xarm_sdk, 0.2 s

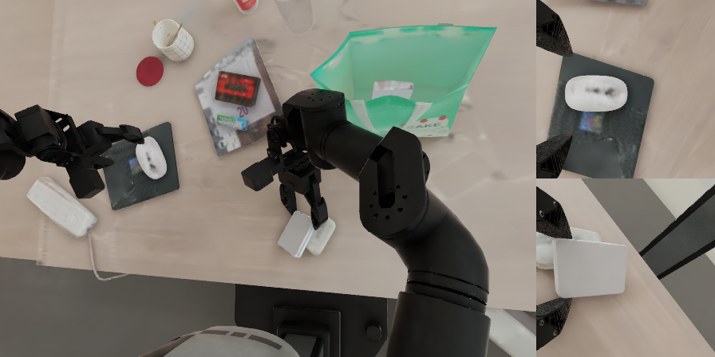R 265 -69 26, -75 0 -66, 40 80 -46, 70. L 425 362 114, 0 0 -100, -50 87 0, 92. Camera 297 -200 851, 8 26 -96, 2 -96 -26
right.set_servo_cartesian([264.8, -68.9, 26.4, -145.5, -36.6, 131.0])
right.set_gripper_position(643)
left.set_servo_cartesian([425.2, 361.7, 114.4, 179.9, -0.2, -149.9])
left.set_gripper_position(847)

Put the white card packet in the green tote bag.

right.set_servo_cartesian([264.1, -69.1, 39.3, -145.8, -36.6, 131.4])
right.set_gripper_position(268)
